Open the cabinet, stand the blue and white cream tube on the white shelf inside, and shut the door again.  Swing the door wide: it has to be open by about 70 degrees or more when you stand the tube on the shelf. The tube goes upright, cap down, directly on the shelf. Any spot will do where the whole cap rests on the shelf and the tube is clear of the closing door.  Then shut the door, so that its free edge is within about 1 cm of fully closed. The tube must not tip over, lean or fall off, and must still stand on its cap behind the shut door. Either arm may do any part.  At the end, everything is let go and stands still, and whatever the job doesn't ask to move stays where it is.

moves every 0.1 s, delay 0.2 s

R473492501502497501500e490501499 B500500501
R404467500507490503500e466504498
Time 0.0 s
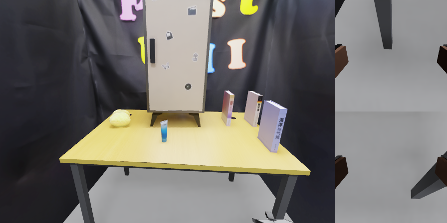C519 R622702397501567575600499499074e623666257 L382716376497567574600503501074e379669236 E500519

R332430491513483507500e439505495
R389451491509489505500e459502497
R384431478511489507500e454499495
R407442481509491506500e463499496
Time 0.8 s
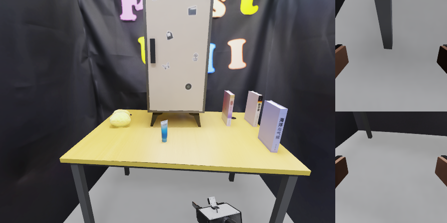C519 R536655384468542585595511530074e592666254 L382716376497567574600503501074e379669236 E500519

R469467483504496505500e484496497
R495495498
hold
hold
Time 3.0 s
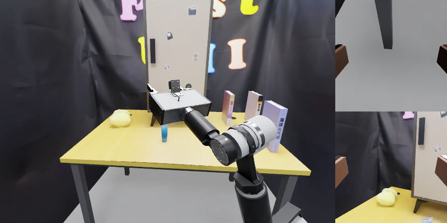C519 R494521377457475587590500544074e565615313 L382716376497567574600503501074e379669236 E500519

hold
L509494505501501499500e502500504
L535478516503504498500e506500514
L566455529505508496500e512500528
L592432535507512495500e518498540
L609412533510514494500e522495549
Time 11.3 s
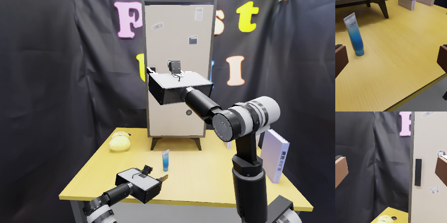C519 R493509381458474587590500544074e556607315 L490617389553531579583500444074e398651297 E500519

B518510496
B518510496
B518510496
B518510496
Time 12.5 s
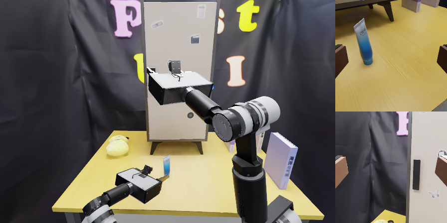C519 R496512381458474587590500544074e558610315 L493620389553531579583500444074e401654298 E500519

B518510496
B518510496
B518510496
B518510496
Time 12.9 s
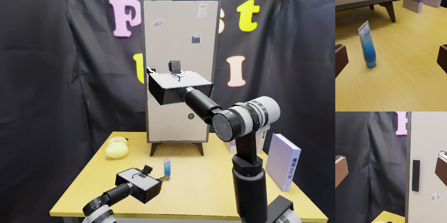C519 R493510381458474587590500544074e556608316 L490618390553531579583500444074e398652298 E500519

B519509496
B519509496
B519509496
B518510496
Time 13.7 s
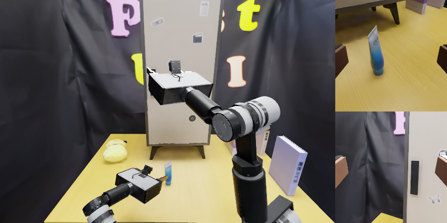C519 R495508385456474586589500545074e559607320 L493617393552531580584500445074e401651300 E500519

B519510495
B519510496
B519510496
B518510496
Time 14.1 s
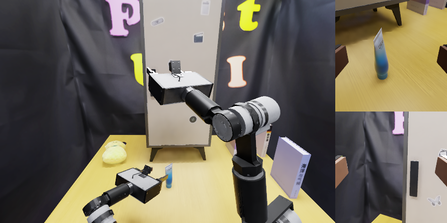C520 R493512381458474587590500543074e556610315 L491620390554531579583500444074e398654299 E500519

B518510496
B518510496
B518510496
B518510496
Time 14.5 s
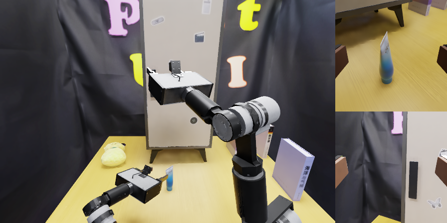C520 R494512382458474587590500544074e556611317 L491620391553531579583500444074e399655299 E500519

B518509496
B518509496
B518509496
B514508497
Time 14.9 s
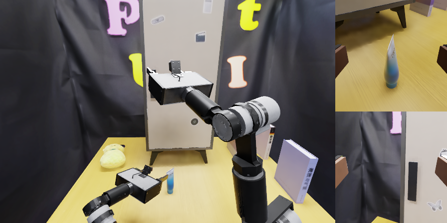C519 R494508381457474586590500545074e557606316 L492616389552531579583500445074e400650297 E500519

B510506498
B506504499
hold
hold
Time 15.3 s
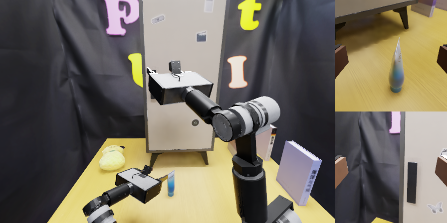C519 R493512380458474587590500544074e556610314 L491620388553531579583500444074e399654296 E500519

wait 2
L502507503e501503495
L506527507500499499500e501509485
L510549509e500515475
L512562507499501500500e501517471
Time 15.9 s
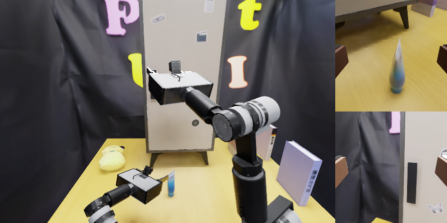C519 R493512380458474587590500544074e556610314 L492623389553530579583500444074e399655294 E500519

L511560501e501515472
L507541498499501501500e501510481
L503517499e501503493
L500503500
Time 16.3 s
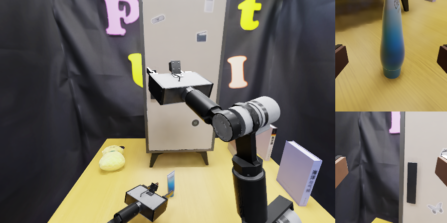C519 R493512380458474587590500544074e556610314 L497646391554530579583499444074e399661284 E500519

hold
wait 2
L503502505
L506503509
L507503510
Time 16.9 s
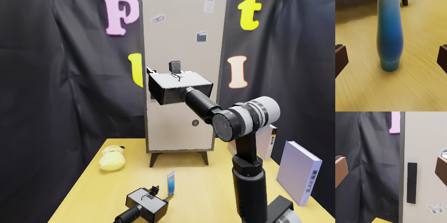C519 R493512380458474587590500544074e556610314 L498649392554531578582500443074e400662283 E500519

L507504511
L507504511
L507503510
L507502510
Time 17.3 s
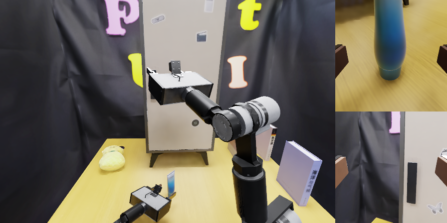C519 R493512380458474587590500544074e556610314 L501651396554531578582500443074e402660285 E500519

L507503510e500493512
L507504511e499492513
L506503511
L506502510
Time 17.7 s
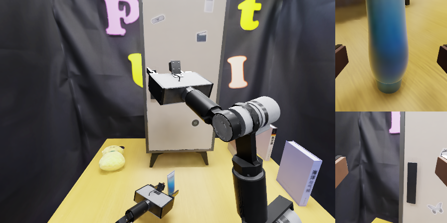C519 R493512380458474587590500544074e556610314 L504652400554531578582499443074e404658289 E500519

L506503509
L504502506
L502500502500500500493e496496506
L500499500500500500493e495497505
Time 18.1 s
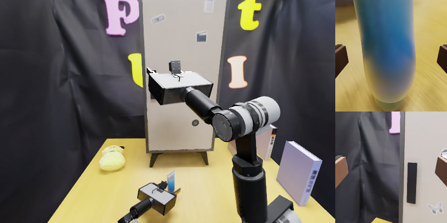C519 R493512380458474587590500544074e556610314 L507654404554531578582500443074e406656291 E500519

L499499501501500500487
L500499500501500500487
L500500500500500500487
L500500500500500500487
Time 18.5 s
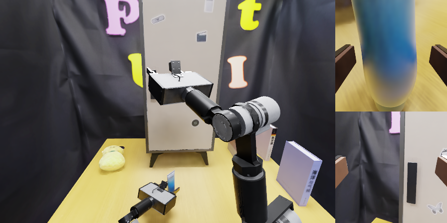C519 R493512380458474587590500544074e556610314 L507654405554531578582500443059e405656292 E500519

L500500500500500500487
L500499500500500500487
L500499500500500500487
L500500500500500500487
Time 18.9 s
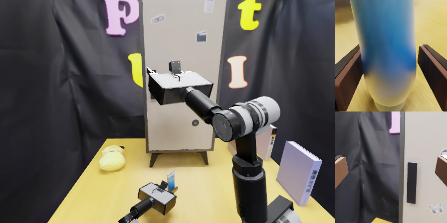C519 R493512380458474587590500544074e556610314 L507654405554531578582500443039e405656292 E500519

L500500500500500500493
L500500500500500500493
L500494500500500500493
L500488500
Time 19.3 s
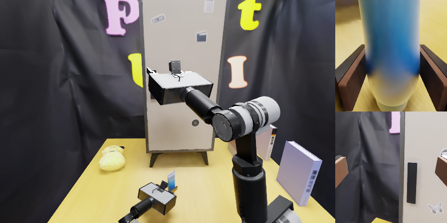C519 R493512380458474587590500544074e556610314 L507654405554531578582500443036e405655293 E500519

L500485500
L500485500
L501485500
L501486500e496493510
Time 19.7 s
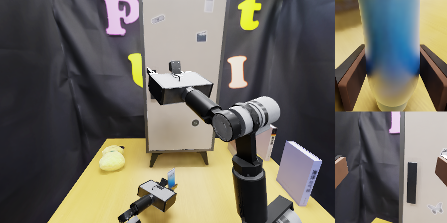C519 R493512380458474587590500544074e556610314 L507649405554531578582499443036e405654295 E500519

L500488500e496493510
L500493501
L500498501
hold
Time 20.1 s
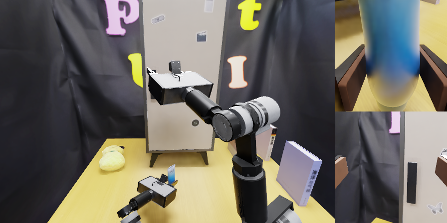C519 R493512380458474587590500544074e556610314 L507644405554531578582500443036e404652298 E500519

hold
L498499501e500499501
L493497505499499501490e498497503
L486495511498499501490e495495508
L480492515497499500490e490492511
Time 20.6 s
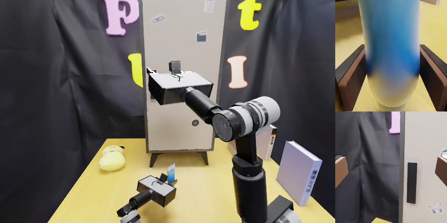C519 R493512380458474587590500544074e556610314 L506644405554531578582500443036e403652298 E500519

L474489518496498500490e487490514
L471484520496499500490e485487516
L468479520495500499490e482485518
L466474519495501499490e480482520
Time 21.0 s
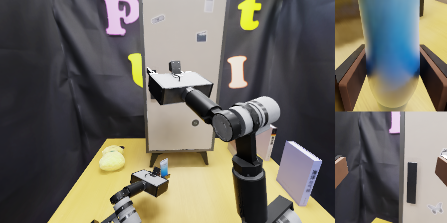C519 R493512380458474587590500544074e556610314 L496640412552536577584497445036e399648304 E500519

L466469517496502499490e479480521
L467463513496503499490e478478521
L468457509497505498490e477475521
L470451504498507498490e476474520
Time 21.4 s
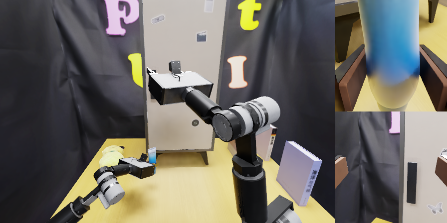C519 R493512380458474587590500544074e556610314 L482629419555542573582491444036e390640312 E500519

L473447498499508498490e477472519
L475441493500509497490e476471517
L477439487502510498490e476470516
L480438481504512498490e477470514
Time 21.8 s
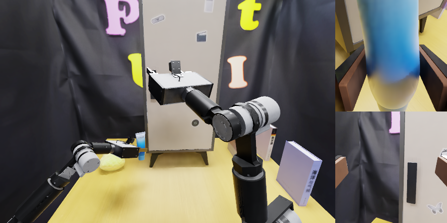C519 R493512380458474587590500544074e556610314 L469608420564542564575486435036e380629320 E500519

L481438476504512498490e478471512
L483440472505512499490e480471510
L485444470507512499490e481473508
L486449469507512499490e483476506
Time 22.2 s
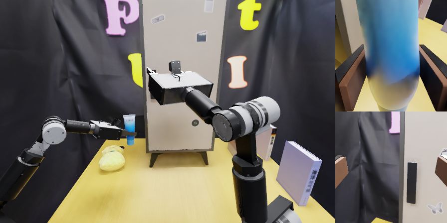C519 R493512380458474587590500544074e556610314 L461581410576538553561487421036e370617326 E500519

L488457470506511500490e486478505
L490463472506509500490e487481504
L492470476506507500490e490485502
L494479483504505500490e493489502
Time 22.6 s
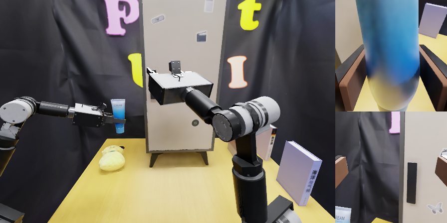C519 R493512380458474587590500544074e556610314 L455561396585533542545495411036e363607328 E500519

L496489490502503501490e496493501
L498496497e499497500
hold
hold
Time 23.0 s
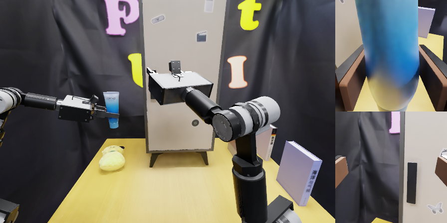C519 R493512380458474587590500544074e556610314 L453553389587531537539500408036e360602329 E500519

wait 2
B505504498
B509506497
B513509495
B516510494
B517511494
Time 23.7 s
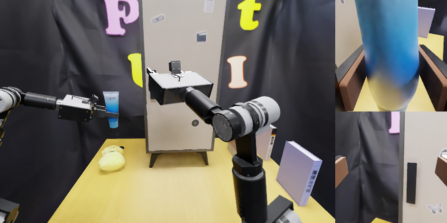C519 R493512380458474587590500544074e556610315 L453553390587531537539500408036e360602330 E500519

B517511494
B517511494
B517511494
B517511494
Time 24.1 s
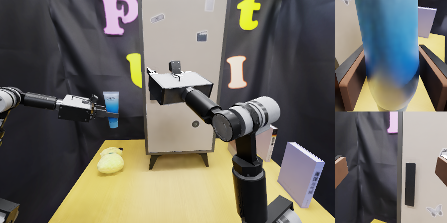C519 R492511383457474586590500545074e555610318 L451553392587531538540500408036e359602331 E500519

B517512494
B517512494
B517512494
B517511494
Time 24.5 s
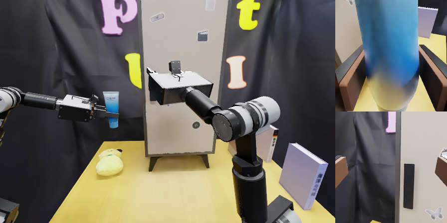C519 R496513381457474587590500544074e559612315 L455555390587531538540500408036e362604330 E500519

B517511494
B517511494
B517511494
B517512494
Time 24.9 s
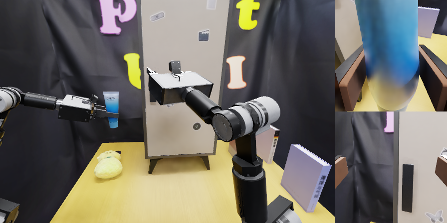C519 R494509384457474586590500545074e557608319 L453551393587531538540500408036e360600332 E500519

B518512494
B518512494
B518512494
B517511494
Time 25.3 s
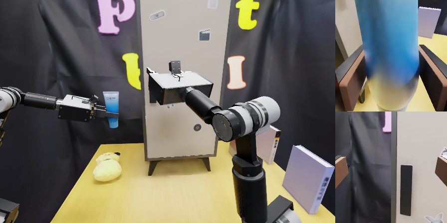C519 R489513385456474586589500546074e554611320 L449555394587531539541500409036e357604332 E500519

B517511494
B517511494
B517511494
B517511494
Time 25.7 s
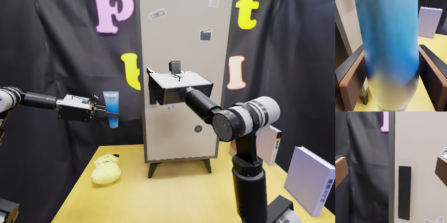C519 R493511381457474586590500544074e556610316 L452553390587531538540500408036e359602330 E500519

B517512494
B517512494
B517512494
B517512494
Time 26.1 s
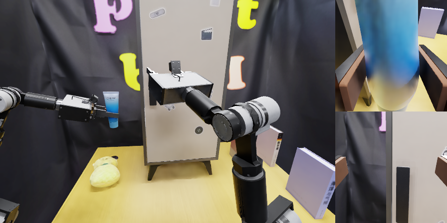C520 R496510384459474587590500543074e558608318 L455551394588531536538500408036e361600335 E500519

B517511494
B517511494
B517511494
B517511494
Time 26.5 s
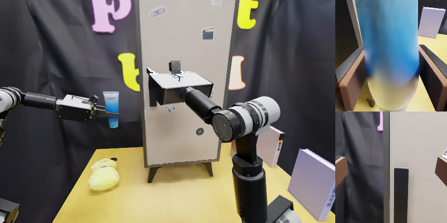C520 R495512381457474586590500544074e558610316 L454553390587531538540500408036e361602330 E500519

B517512494
B517512494
B517512494
B517511494
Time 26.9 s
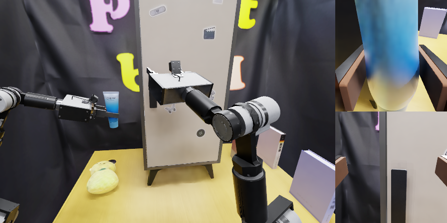C519 R492509381457474586589500545074e556607316 L452550390587531538540500408036e359599329 E500519

B517511494
B517511494
B513509496
B509506497
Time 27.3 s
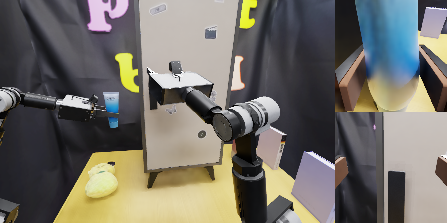C520 R495511384458474587590500544074e558609318 L455552393587531537539500408036e362601333 E500519

B505504498
hold
hold
hold
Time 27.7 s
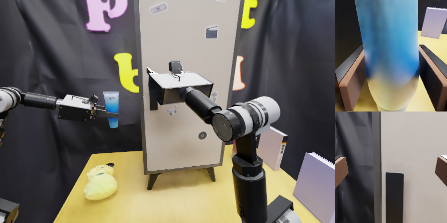C519 R491515382457474587590500544074e555614317 L450556392587531538540500408036e357605331 E500519

hold
R500519510500501501500e511513500
R497567528500503501500e537545498
R491610533e555565490
R491598521499499498500e546553487
R497546507e520523492
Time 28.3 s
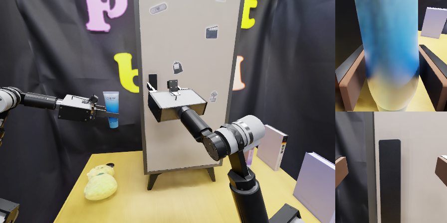C519 R489534389459472587590501543074e563624316 L450556392587531538540500408036e357605331 E500519

R500509501
hold
hold
hold
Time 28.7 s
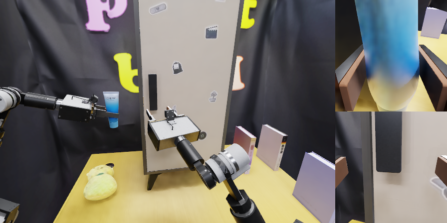C519 R488552393458474587590500543074e573635313 L450556392587531538540500408036e357605331 E500519

R498499506500500500493
R495497511500500500493
R494496511500500500488
R494496511500500500489
R494496512
R494496512
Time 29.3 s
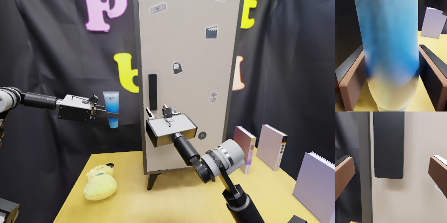C519 R485551397458474587590500543061e572633315 L450556392587531538540500408036e358605331 E500519

R495496511 Le505503500
R496497509 Le506504500
R498498504500500500493
R500499501500500500493e496501497
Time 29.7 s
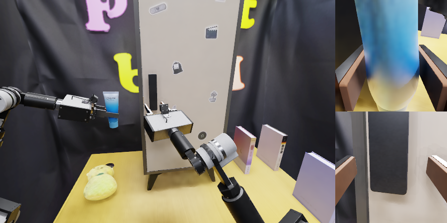C519 R483550402458474587590500543059e571630317 L450556392587531538540500408036e358605331 E500519

R500500500500500500487e496502497
R500501500499500500487
R500500500500500500487
R500499500500500500487
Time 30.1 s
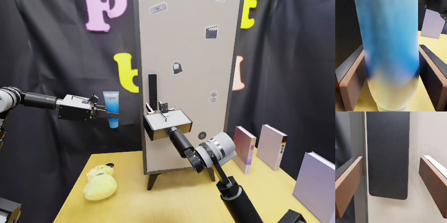C519 R483549403458474587590500543045e569630316 L450556392587531538540500408036e359606331 E500519

R500500500499500500487
R500500500500500500487
R501500501500500500487
R501500501500500500493
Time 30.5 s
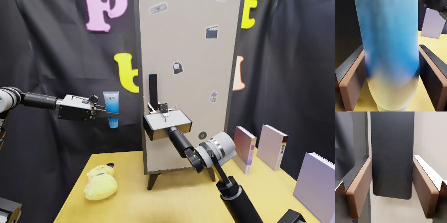C519 R482549402458474587590500544030e569629316 L450556392587531538540500408036e359606331 E500519

R501500501500500500493
R502500495500498500493
R504500489500496500490
R504500489500496500490
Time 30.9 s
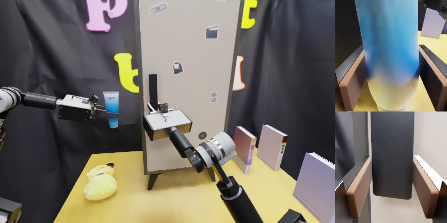C519 R482549402457474586589500545030e570630317 L450556392587531538540500408036e359606331 E500519

R504500489500496500490
R506500488500496500490
R506500488500496500490e508507497
R506499488500495500490e507507497
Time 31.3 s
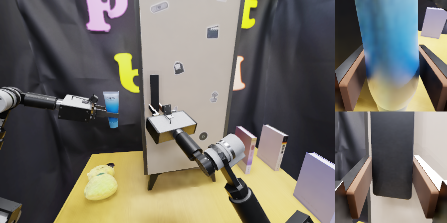C519 R484549397451474583586500550030e575632317 L450556392587531538540500408036e359606331 E500519

R506500488500495500490
R506500488500496500490 Le506503500
R506500488500496500490 Le506504500
R506500489500496500490
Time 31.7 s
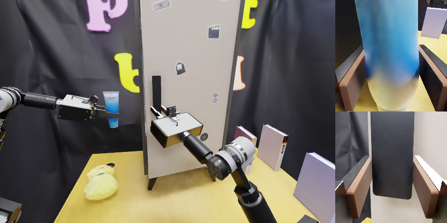C519 R486549391445474580582500557030e580634317 L450556392587531538540500408036e359606331 E500519

R507500489500495500490e507506497
R507499489500495500490e506507496
R507500489500496500490
R508500489500496500490
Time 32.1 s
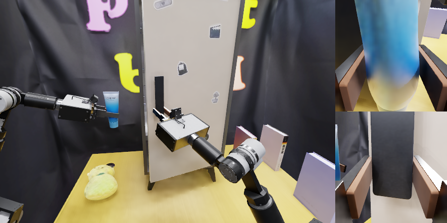C519 R489549386439474575578500563030e585636317 L450556392587531538540500408036e360606332 E500519

R508500489500496500490
R507499489500496500490e506506496
R508499490500495500490e505507495
R509500490500495500490 Le505503500
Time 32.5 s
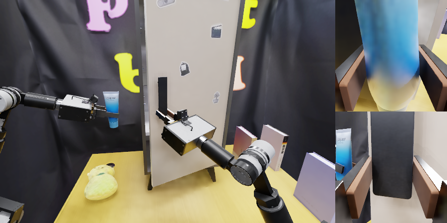C519 R492549380434474571573500568030e590637317 L450556392587531538540500408036e361606332 E500519

R509500490500496500490 Le506503500
R509499490500496500490
R509500490500495500490e506506495
R509500490500496500490e503507494
